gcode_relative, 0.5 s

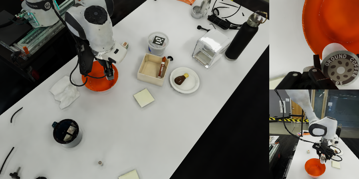R 523 -110 129, 0 2 -100, -77 64 1, 49. Camera 886 -445 903, -26 38 -89, 82 57 1

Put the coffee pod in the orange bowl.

G91 G1 X-16.1 Y-6.3 Z-17.7 A-0.2 B0.2 C-1.7 S8.2
